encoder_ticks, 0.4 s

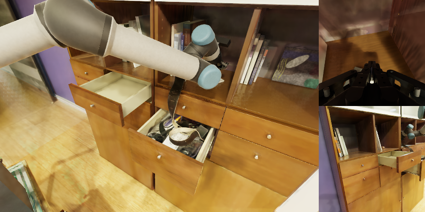R joints -210 -18 42 -159 -68 -17, 978 -298 415, 76 -1 -65, -4 -100 -4, 1. Camera 205 -594 708, 61 55 -57, 68 -73 1
-338,1839,2525,235,1272,1857,1

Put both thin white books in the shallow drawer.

-289,1920,2293,485,1081,1979,0
